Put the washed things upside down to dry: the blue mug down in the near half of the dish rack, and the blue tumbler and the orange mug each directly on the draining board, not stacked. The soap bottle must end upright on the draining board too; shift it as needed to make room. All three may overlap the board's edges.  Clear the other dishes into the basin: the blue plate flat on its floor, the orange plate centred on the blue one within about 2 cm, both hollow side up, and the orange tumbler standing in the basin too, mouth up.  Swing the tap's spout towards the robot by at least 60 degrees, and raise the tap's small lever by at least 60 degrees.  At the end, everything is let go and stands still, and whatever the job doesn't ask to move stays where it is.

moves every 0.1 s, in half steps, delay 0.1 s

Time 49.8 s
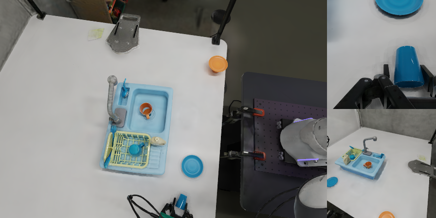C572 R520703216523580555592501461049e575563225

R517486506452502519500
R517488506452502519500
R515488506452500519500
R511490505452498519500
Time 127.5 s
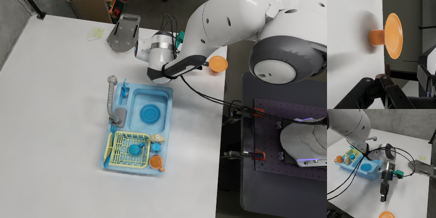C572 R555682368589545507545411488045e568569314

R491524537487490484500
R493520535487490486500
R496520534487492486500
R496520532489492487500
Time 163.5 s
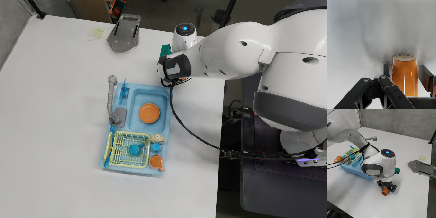C572 R527704363498600503520497598049e563556293

R487478501504492559500
R484476506505492555500
R480474514503492544500
R475474516507494545500
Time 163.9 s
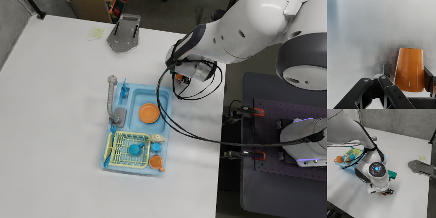C572 R529703362471596505520501598049e571548306

R473478518508494549500
R470484513511494556500
R467486516511492563500
R469484523515492564500
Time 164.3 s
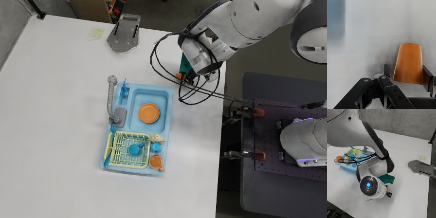C572 R528703360453588507520502598049e576546313

R474480531517494564500
R478476531517496564500
R478476531517498564500
R482482532515498547500
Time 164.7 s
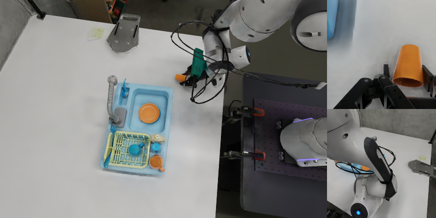C572 R527702359429570510518504598049e579547318

R483488535511498530500
R480492532510498517500
R474490531507498512500
R474492529508498510500
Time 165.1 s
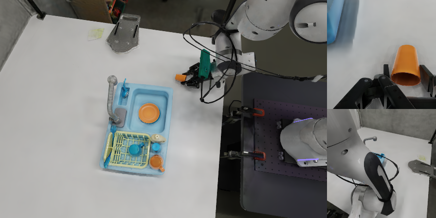C572 R528701360423563512518503598049e581548321

R476492529508498510500
R481496528506498508500
R487502526505500505500
R496506517
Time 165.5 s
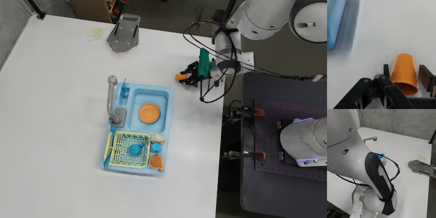C572 R525700363421559513517501599049e582548322

R500508508
R501508502
R500504498
hold
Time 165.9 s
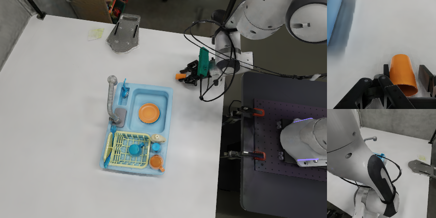C572 R526701364420559513517501599049e581550323

R499498498
R499496498
R499496498
R499496498
R499496498
R499496498
R499496498
R499496498
R499496498500500500460
R499496498500500500460
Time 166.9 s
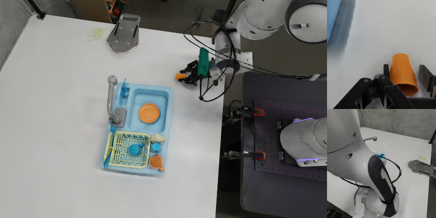C572 R525701364420559513517501599046e581550323

R499496498500500500460
R499496498500500498461
R500498498500500498461
R502498499499500498461
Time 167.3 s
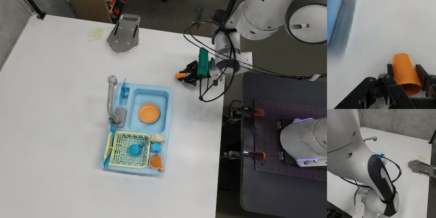C572 R525701364420559513517501599039e581550322

R504500499
R506500500
R506502500
R505502497
R503482497500500498490
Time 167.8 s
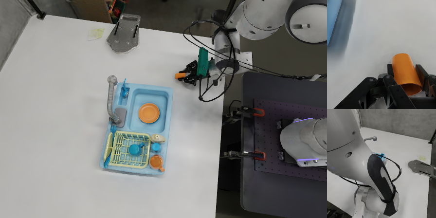C572 R525701364421559514517500599039e581549322

R501460496
R490436489514490495490
R482420481525480492490
R473414475534472488490
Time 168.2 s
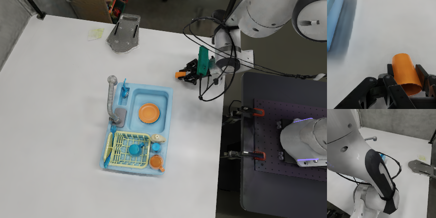C572 R523693363422561514513494599039e582543318

R473416468539466485490
R473420468543464484490
R474426471543464484490
R476432473545464485490
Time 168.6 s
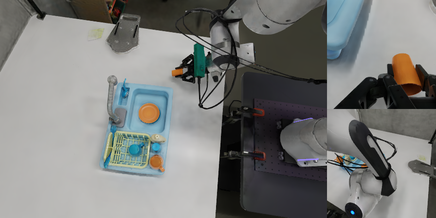C572 R519683359424564513497476597039e583535310

R475436475545464485490
R475442477545464485490
R473448477545462485490e513466458
R472454479543462486490e509474463
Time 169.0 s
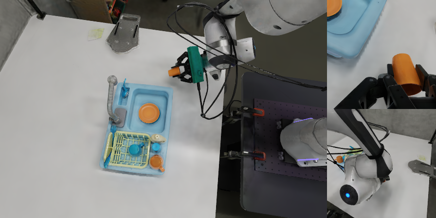C572 R514675355427567514477458588039e584529302

R472460481543462486490
R469466482543462486490
R467470483543460484490
R463474484543460484490
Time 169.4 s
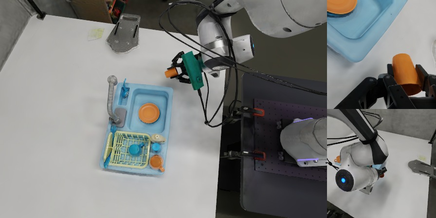C572 R511670350430570514459445572039e585526296

R460476488543460484490
R459482490543458486490
R459484490543458486490
R459488490543456484490
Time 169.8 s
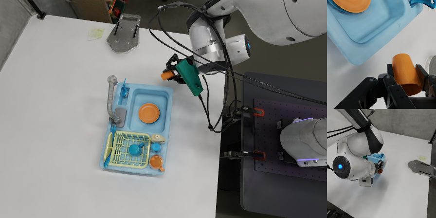C572 R506667346433573514442437551039e584525291

R457490491543456484490
R455494491543456484490
R455498491542454482490
R455504491542454482490
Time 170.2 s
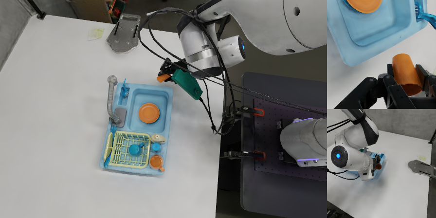C572 R502664342436575515430434527039e583525286

R454510493542454482490
R454514495542452482490
R452516494542452480490
R452516494540452479490
